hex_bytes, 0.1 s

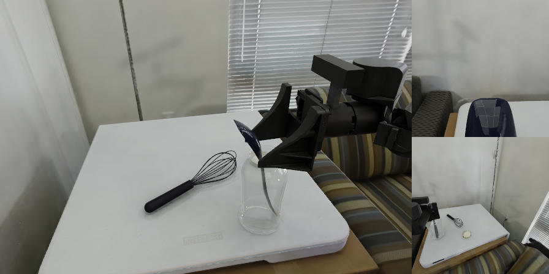R 81 245 366, -99 1 -13, -13 0 99, 74. Camera 431, -1 51 86, 100 3 0

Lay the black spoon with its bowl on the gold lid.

7FA7FB81B8017FA80F000
